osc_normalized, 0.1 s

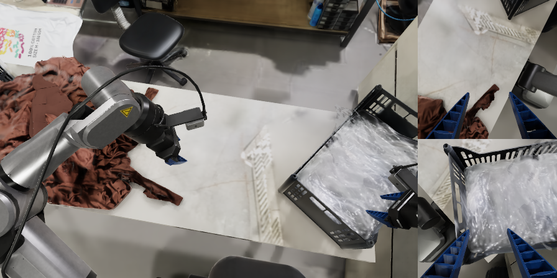R 345 -374 230, 21 34 -92, 74 -67 -7, 60. L 390 169 292, 9 -37 -92, -88 -47 10, 63. Camera 133 47 988, 40 7 -92, 17 -99 0

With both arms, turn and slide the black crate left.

[-0.027, 0.004, 0.001, -0.002, 0.015, 0.014, -0.19, -0.003, -0.089, -0.019, -0.017, -0.003, -0.081, -0.24]
